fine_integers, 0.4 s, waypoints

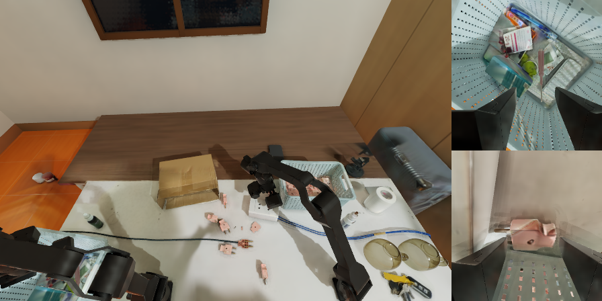R 353 -128 22, -1 -38 -93, 99 12 -5, 53. L 43 592 211, 2 20 -98, 45 -88 -17, 40. Camera -74 67 817, 66 1 -75, -2 -100 -3
35295,-12807,2234,18877,21459,-4271,5327,4288,59194,21093,-28681,-6742,-1020,4004

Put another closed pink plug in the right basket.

35415,-12916,1765,18874,21442,-4194,2916,4288,59208,21092,-28682,-6731,-1025,3972
